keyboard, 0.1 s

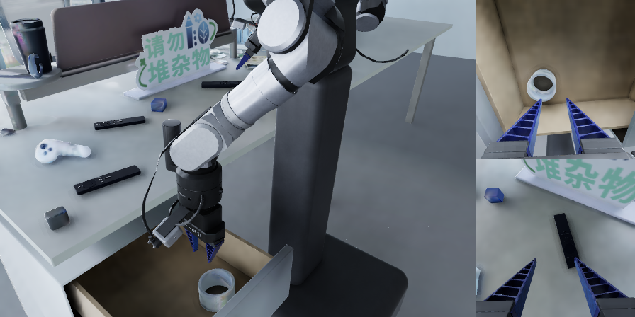R 3 397 1339, -63 77 9, 16 1 99, 71. L -81 602 594, -6 100 -4, -72 -2 69, 46. Camera 754, 0 51 86, 100 0 0

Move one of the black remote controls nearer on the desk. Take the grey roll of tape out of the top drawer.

R> a5 f4 w1 k1 q2 l2 x1 L> d3 f6 w1 i1 q1 l1 x1
